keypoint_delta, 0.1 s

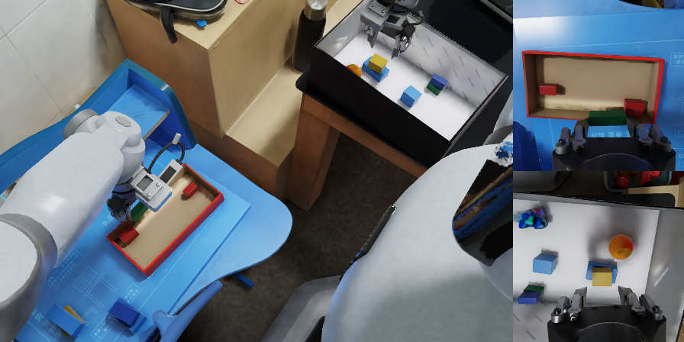R 269 835 655, 10 98 14, -80 -1 60, 48. L -228 887 322, -9 99 7, -60 0 -80, 55. Camera 912, 0 91 41, 100 0 0

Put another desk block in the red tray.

R500500500504500497497500503 L500501503503500512503499493
